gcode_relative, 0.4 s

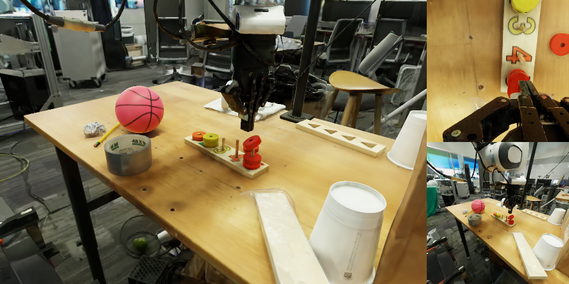R 558 -89 98, 1 1 -100, 100 -4 1, 0. Camera 148 -384 305, 65 61 -44, 69 -72 2

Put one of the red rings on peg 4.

G91 G1 X-2.5 Y-1.0 Z-0.2 A-9.8 B-5.9 C0.1 S44.2
